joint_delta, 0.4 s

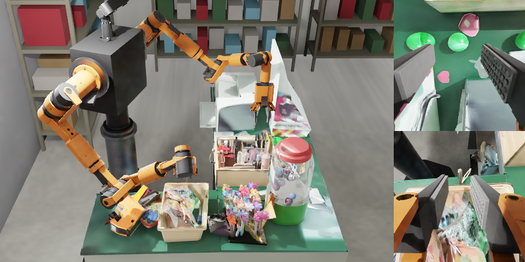R joints 137 -83 -87 -81 50 134 -82, 398 -179 149, -18 54 -82, 95 31 0, 25. L joints -137 -79 126 -80 -37 111 34, 585 337 139, 2 -4 -100, -94 -34 -1, 51. Camera 918 -1473 1317, -28 77 -56, 94 34 0

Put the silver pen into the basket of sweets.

R488499503501502489497502 L500500500500500500500502
